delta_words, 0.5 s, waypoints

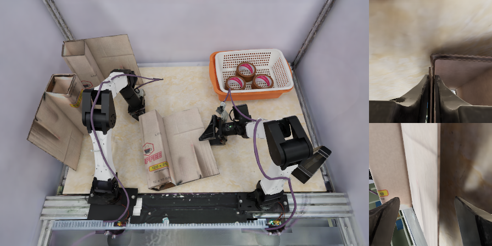R 67 908 422, -90 43 9, 44 89 10, 73. L -218 925 531, 35 90 -26, 93 -31 18, 7. Camera 961, -2 87 49, 100 3 0

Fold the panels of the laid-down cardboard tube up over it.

R left 27 down 8 near 3 cw 1 tipleft 3 close 60 L right 19 up 7 away 7 tipnear 2 ccw 3 tipleft 7 close 7
